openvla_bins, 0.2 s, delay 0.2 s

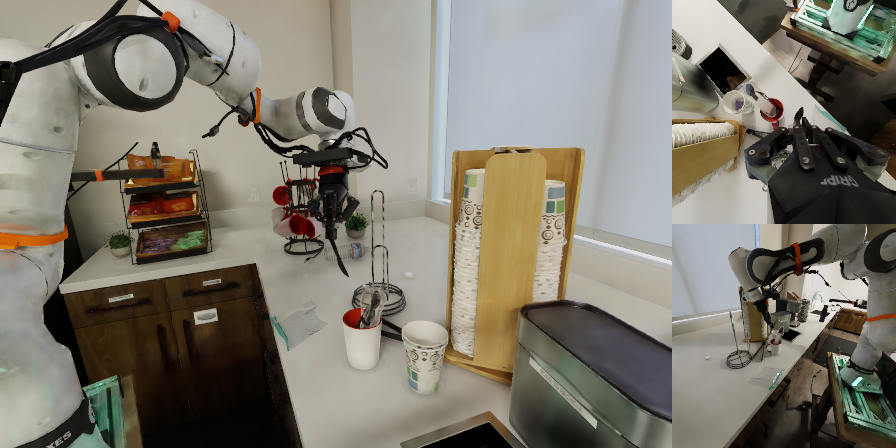R -11 24 768, -5 98 -18, -90 3 43, 10. Camera 511, -5 -96 -26

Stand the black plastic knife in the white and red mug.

139 134 109 124 120 132 1
